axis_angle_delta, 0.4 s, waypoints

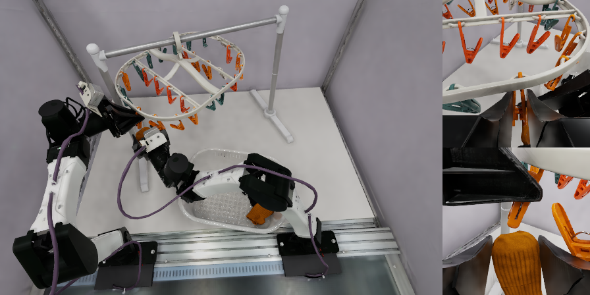R 302 211 291, 80 51 33, 53 -85 3, 52. L 320 214 356, 52 -85 -1, -85 -52 2, 15. Camera -174 -26 881, 56 -1 -83, -5 -100 -3

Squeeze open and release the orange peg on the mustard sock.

right position: 0.1 0.0 2.7; rotation: 0.87 -0.41 -0.26 2.0; gripper: 1.2
left position: 0.0 0.0 0.0; rotation: -0.23 0.97 -0.05 0.1; gripper: 0.0
